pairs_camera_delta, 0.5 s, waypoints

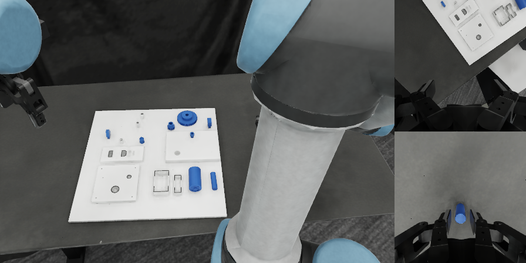R 217 31 891, 0 67 74, 98 16 -14, 30. L -313 -35 582, -1 66 75, 84 41 -36, 85. Camera 726, 0 -68 -74

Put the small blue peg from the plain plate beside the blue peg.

R: position x=+0 y=-21 z=-22 rotation rx=-0.2 ry=+0.0 rz=+0.0 grip=-1
